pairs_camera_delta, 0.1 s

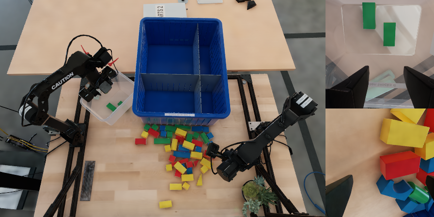R 264 226 968, -23 20 95, -89 -44 -13, 80. L -292 -86 995, 4 39 92, -62 73 -29, 39. Camera 1037, -1 -42 -91

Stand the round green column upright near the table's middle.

R: position x=-5 y=-4 z=+2 rotation rx=+1.4 ry=-0.9 rz=-3.0 | L: position x=+0 y=+0 z=+0 rotation rx=+0.1 ry=+0.0 rz=-0.1 grip=-1
